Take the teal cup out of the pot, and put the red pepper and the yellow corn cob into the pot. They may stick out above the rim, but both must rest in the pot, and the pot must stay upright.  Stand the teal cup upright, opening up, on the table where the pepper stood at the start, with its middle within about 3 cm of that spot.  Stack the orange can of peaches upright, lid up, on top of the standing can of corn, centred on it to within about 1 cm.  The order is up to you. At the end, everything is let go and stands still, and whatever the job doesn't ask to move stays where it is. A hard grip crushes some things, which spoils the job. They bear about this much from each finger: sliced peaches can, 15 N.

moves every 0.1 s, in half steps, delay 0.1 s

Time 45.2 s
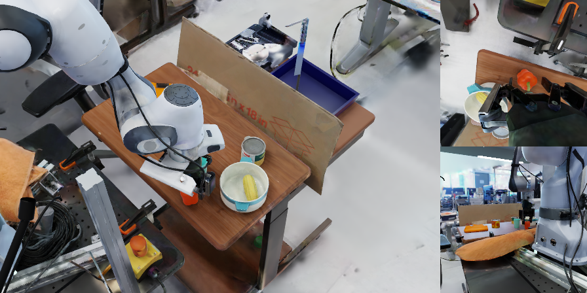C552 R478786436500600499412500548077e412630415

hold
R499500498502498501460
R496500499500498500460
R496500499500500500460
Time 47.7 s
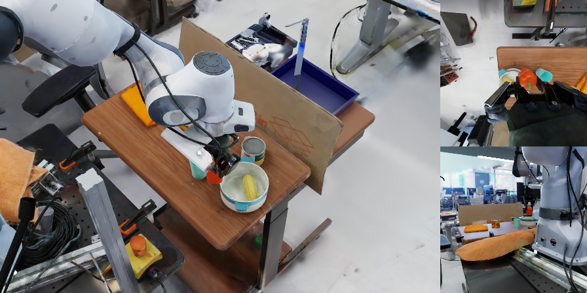C552 R496762436500600502430499571046e406625410

R556514499498518501490
R551512498498516501490
R544508498498516501490
R540504499496514501490
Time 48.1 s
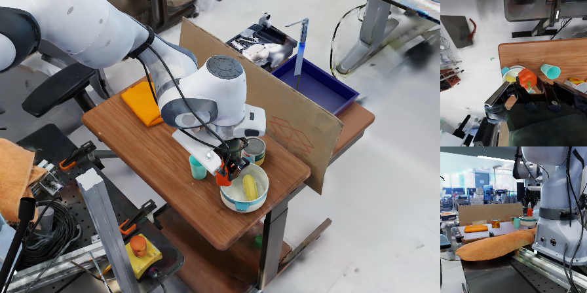C552 R502766436500600501434499575046e411628412

R537502500496512501490
R535500500498512501490
R534500497498512501490
R530498496498512501490
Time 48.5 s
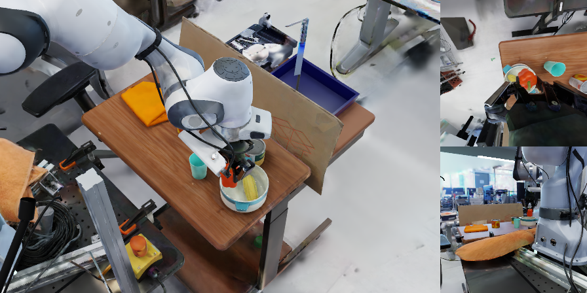C552 R505767437500600501437499578046e413630413

R526496497498510501490
R520494497498508501490
R517492499498506501490
R515490498498506501490
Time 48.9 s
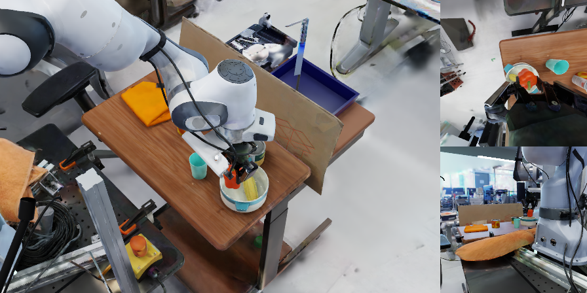C552 R506768437500600501438499579046e414631414

R513490498498506501490
R513492498
R509496498
R504500499
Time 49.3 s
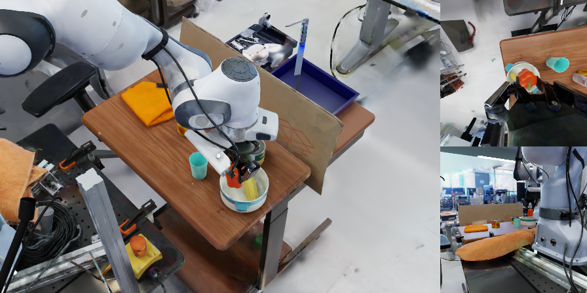C552 R508766436500600501440499580046e415632414

hold
hold
hold
hold
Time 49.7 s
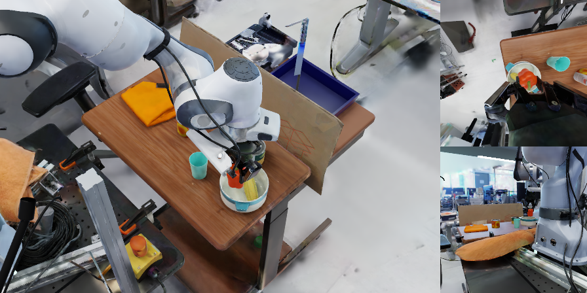C552 R508767436499600501441499580046e415632414

hold
hold
hold
hold
